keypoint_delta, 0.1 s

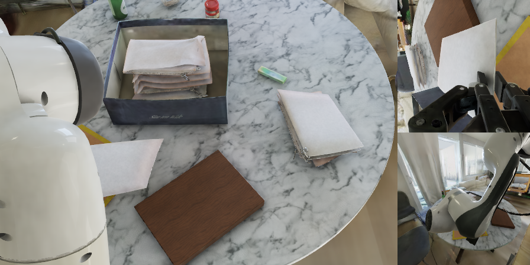R -346 763 418, 81 58 -2, -58 82 1, 17. Camera 869, -7 83 55, 100 9 0

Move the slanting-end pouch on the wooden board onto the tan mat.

R470518534492507475513480477
